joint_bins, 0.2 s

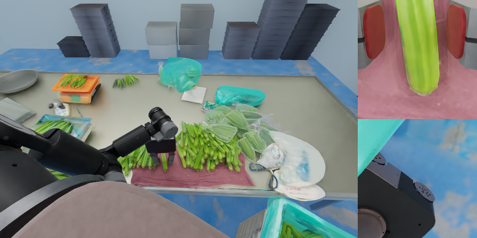R joints -108 88 -69 134 10 -117 -144, 143 -562 66, 0 0 -100, -79 -61 0, 106. L joints -105 -104 113 -78 7 97 -59, 382 333 12, 0 1 -100, 53 -85 -1, 51. Torso joints 206. Base. Head 30 48. Camera 66 41 862, 57 34 -74, 51 -86 -1

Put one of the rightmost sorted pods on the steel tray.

128 128 128 128 128 128 128 255 128 128 128 128 128 128 128 113 128 128 128 128 128 128
